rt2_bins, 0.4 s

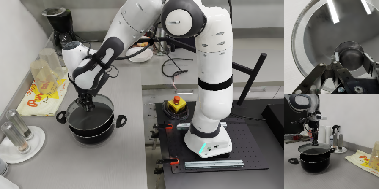R 541 -153 205, -1 1 -100, 35 94 0, 46. Camera 299 528 929, -3 -72 -70, -100 4 0

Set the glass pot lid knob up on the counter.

0 128 165 128 128 128 139 239
